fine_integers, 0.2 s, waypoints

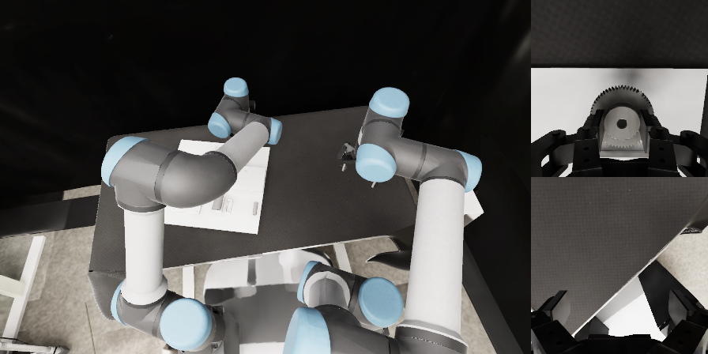R 323 -254 306, -2 0 -100, -68 -73 1, 85. L 655 75 79, -1 0 -100, -22 -97 0, 31. Camera -118 43 1085, 51 -3 -86, -10 -99 -2
32312,-25440,30643,29159,-11437,-201,8491,65460,7480,7863,-31175,3533,108,3096

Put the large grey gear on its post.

32308,-25439,30639,29159,-11437,-202,8489,65491,7476,8151,-31138,3516,-30,0
